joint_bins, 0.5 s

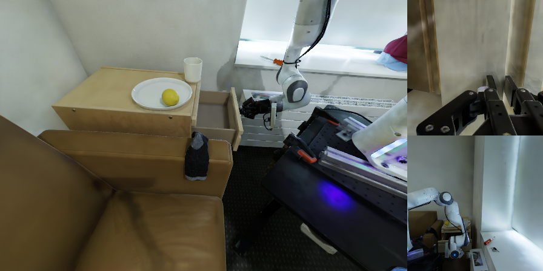R joints -12 71 -16 -113 116 93 -87, 500 -40 -75, 66 68 -31, 23 21 95, 19. Camera 155 574 423, 48 -50 -72, -68 -73 6

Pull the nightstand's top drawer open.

130 103 120 103 120 125 128 53
